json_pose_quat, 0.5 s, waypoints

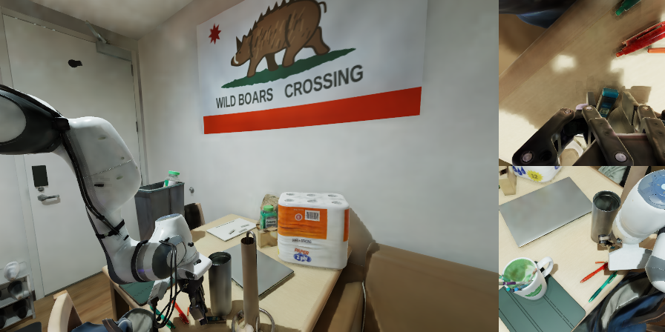R 551 -120 29, 19 -15 -97, 60 80 -1, 38. Camera 224 -624 575, 74 66 -11, 67 -75 -2
{"arm": {"position": [0.551, -0.120, 0.029], "rotation": [0.116, 0.315, 0.941, -0.042], "gripper": 0.038}}

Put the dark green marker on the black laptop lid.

{"arm": {"position": [0.555, -0.121, 0.017], "rotation": [0.122, 0.318, 0.939, -0.043]}}
